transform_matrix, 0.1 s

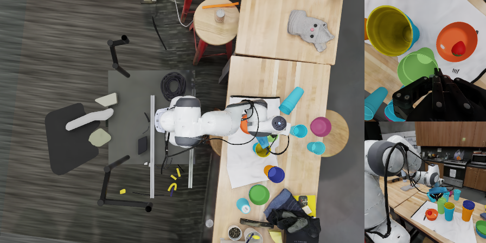R 483 -38 148, 5 -8 -100, -50 86 -10, 3. Camera 54 -4 2015, -2 0 -100, 100 0 -2
matrix: -0.863 -0.503 0.052 0.483 -0.505 0.859 -0.081 -0.038 -0.004 -0.096 -0.995 0.148; gripper: 0.003

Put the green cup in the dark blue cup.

matrix: -0.869 -0.492 0.043 0.502 -0.494 0.866 -0.079 -0.032 0.002 -0.090 -0.996 0.191; gripper: 0.000
